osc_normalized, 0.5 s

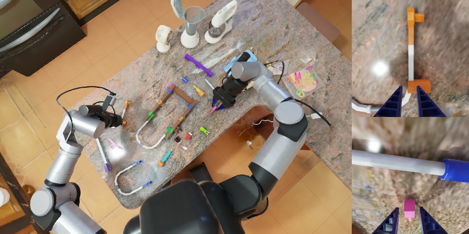R 325 -369 16, -16 37 -92, -92 -40 -1, 27. L 487 114 64, 21 -23 -95, -67 -74 3, 20. Camera 223 -84 960, 15 -7 -99, -43 -90 0

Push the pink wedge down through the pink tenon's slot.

[0.001, 0.004, 0.007, 0.005, -0.001, 0.000, 1.00, 0.000, 0.000, 0.000, 0.000, 0.000, 0.000, 0.60]
